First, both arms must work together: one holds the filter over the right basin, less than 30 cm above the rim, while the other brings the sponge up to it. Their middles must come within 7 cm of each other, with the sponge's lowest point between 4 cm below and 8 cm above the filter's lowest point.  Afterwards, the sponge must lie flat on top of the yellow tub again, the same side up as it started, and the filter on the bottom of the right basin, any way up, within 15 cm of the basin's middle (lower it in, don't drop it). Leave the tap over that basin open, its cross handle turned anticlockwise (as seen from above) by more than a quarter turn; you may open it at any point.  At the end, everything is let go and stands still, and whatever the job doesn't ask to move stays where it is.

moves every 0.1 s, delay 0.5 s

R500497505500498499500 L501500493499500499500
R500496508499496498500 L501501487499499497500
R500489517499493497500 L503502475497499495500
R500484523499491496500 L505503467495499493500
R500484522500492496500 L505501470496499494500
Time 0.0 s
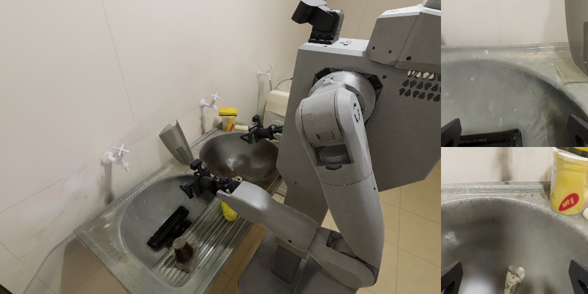C536 R534666516423536553557502582089e661654421 L463665420424535555559500581090e596655331

R499484522500492496500 L504501471496499494500
R498484522499490495500 L506503469496499492500
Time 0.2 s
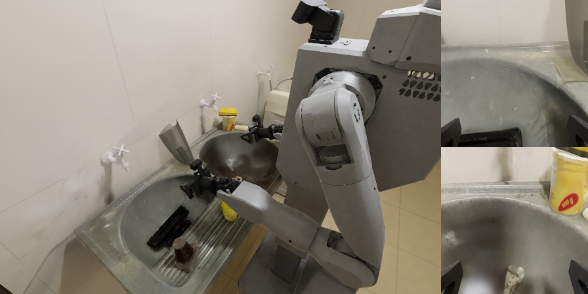C536 R534666518423537551556502583089e662654423 L464665418424537554558500581090e597654330

R499483525499490495500 L505502466496499492500
R500480531500490495500 L505502464495499493500
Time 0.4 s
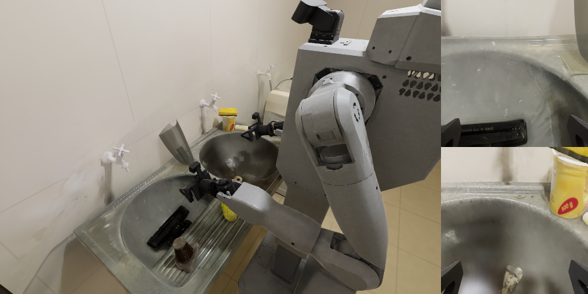C536 R534663522421540546551502586089e662656430 L465666411426543552557500582090e598653328

R499483528499489494500e509491564 L506503466495499493500
R500485527499490494500e510487564 L506503467496499493500
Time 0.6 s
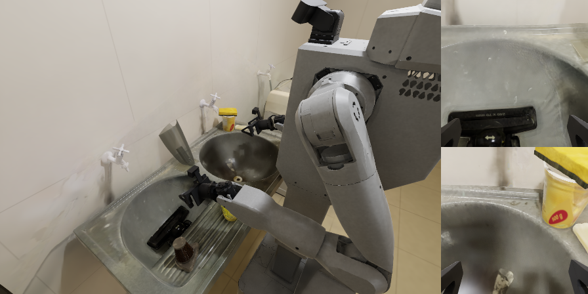C536 R534660526420542543547500588089e662657438 L465666405427548550556500583090e599651325

R501486529500489494500 L505503466496499493500e499489477
R501488531500489494500 L505503466495499492500e498488475
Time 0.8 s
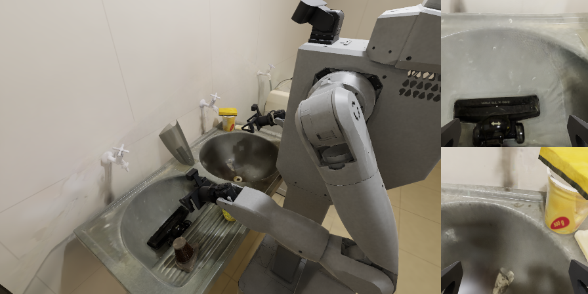C536 R534656531418544537541499591089e663657448 L466666397430554547555499584090e600650322

R501489530500490494500 L505503466495499493500
R501492530499491494500 L504502465495499493500
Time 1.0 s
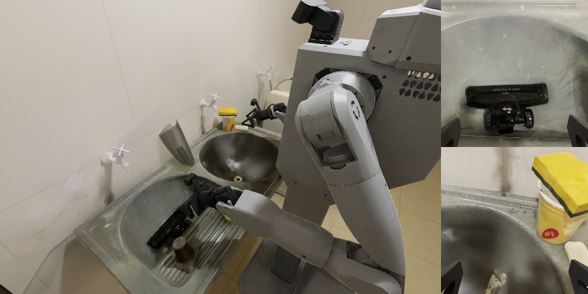C536 R534652536417547530534500594089e664656459 L467667390432559544554499584090e601648319

R501494530499490494500e510467558 L506503466496499492500
R502495530499490494500e511463557 L505504467495499492500
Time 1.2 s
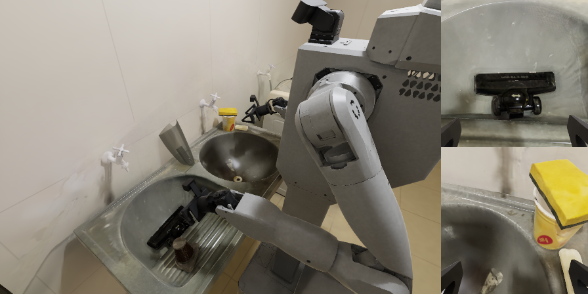C536 R534649541417550524527499596089e665653470 L468668384435563542553498585090e601646314

R502498519500493495500e510471541 L502502481497499496500e494486475
R502498518500494496500e507473535 L503502484497501497500
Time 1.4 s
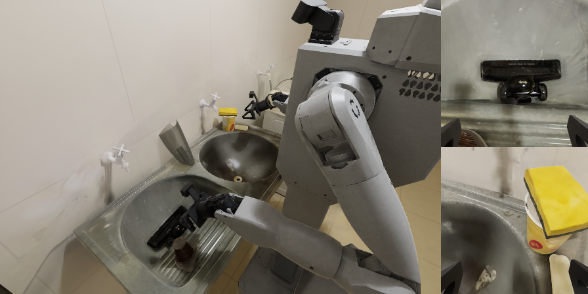C536 R534647547417553518520498598089e666650481 L469668376438569538552500585090e601644310

R502498517499494497500 L503502481498500496500
R501499514499494497500 L503502481498499496500e489476466
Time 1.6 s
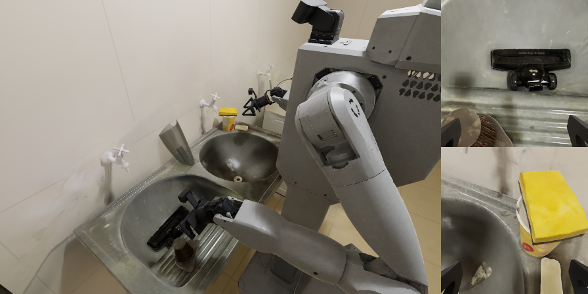C536 R534646553418556513515499599089e667645491 L470669369442573535551499586090e600641306

R501499514500496497500 L501502481496500497500
R501499509499496497500 L501502487497500497500
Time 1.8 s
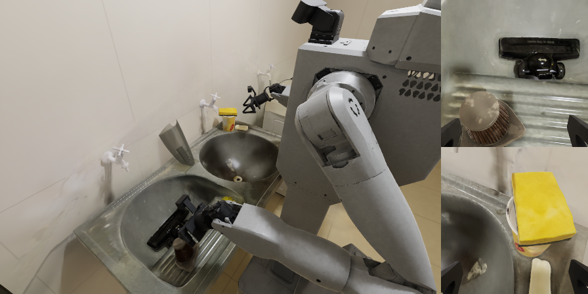C536 R534645557419559509510498600089e669640499 L471669364445576533551500586090e599639301

R501500506499497498500e505481518 L501502490
R501500506499497499500e506481517 L501502491
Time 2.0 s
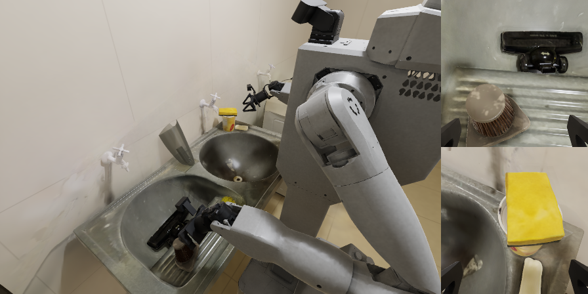C536 R534644559420560505505499600089e669635504 L472669361446578533550498587090e598635295

R502500508500498498500 L501502491499500498500
R503501508500499498500 L501503492
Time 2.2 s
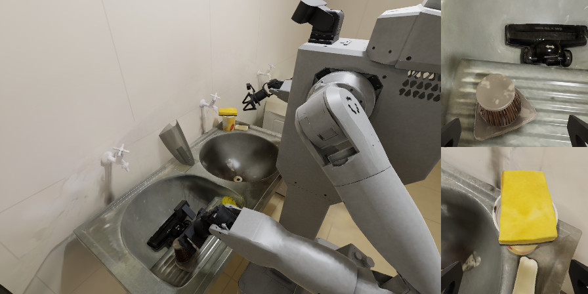C536 R534644562421561503503498600089e669633508 L472669357448580530550500587090e596631289

R501501504499498498500 L500502493499500498500
R501502502499497498500e503486512 L499501492
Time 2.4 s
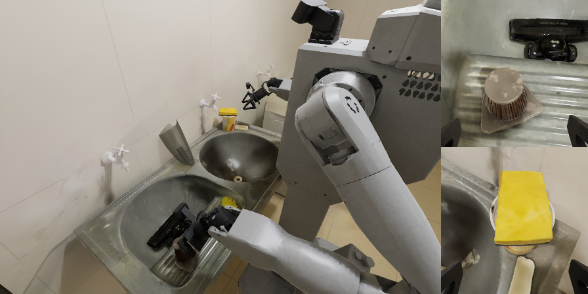C536 R533643563421561500500499600089e670630511 L473669356450581529550499587090e595628286

R501501503e504487509 L499501496
R502500503
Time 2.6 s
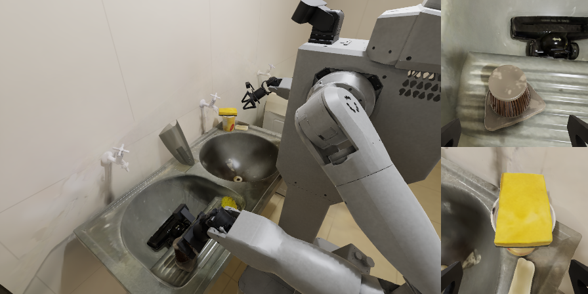C536 R534643565422562500499499600089e670627514 L473670354450582529549500587090e594626284

R502501501
R501502500
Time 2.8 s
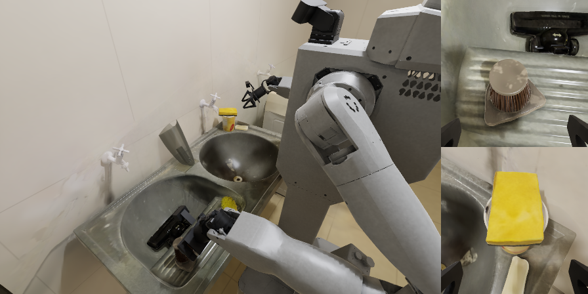C536 R534643565422563499498499600089e670625515 L473670352451583528550500587090e594625283

R501503500
hold
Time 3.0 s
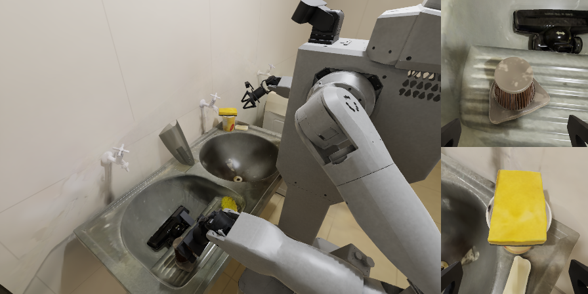C536 R533643565423564497496499600089e670624517 L473670351452583527550500587090e593624282

hold
hold
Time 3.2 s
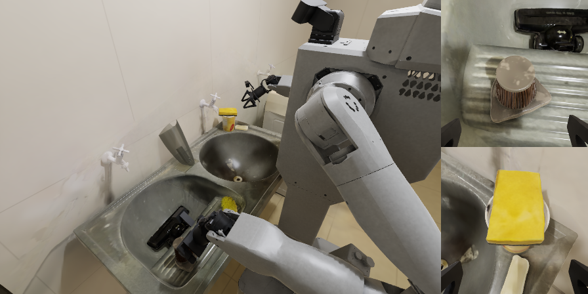C536 R534643566423564497496499600089e671623518 L473670351452583527550500587090e593624282

hold
R496503500500501500500 L497504503
R492507500500502500500 L494508505
R482514499500503500500 L488518509
R477517499499504500500 L483522511
R480512499499503501500e485507502 L485517508e477505496
R483508500e489502504 L486512506e478500493
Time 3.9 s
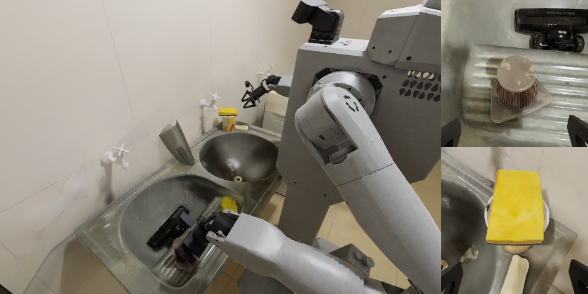C536 R533643566423564498496499600089e670623518 L473671351452583527549500587090e593624282

R487506502501501500500 L489511505
R488505505 L491514504
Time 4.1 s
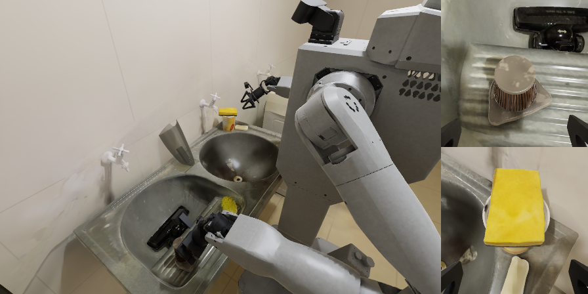C536 R531646566423564499498499600089e668625517 L472674353452583528549499587090e591626283

R488504502 L493510505
R490506499 L493507503e485496493
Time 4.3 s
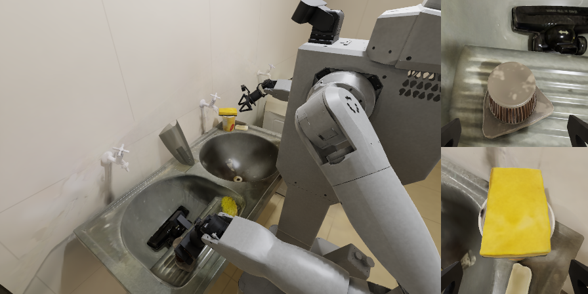C536 R526650565423564500501500600089e665627517 L468679355452583528549499587090e587627283

R492505499500501500500e497498504 L494506502e484492489
R493503501e498495506 L495505502
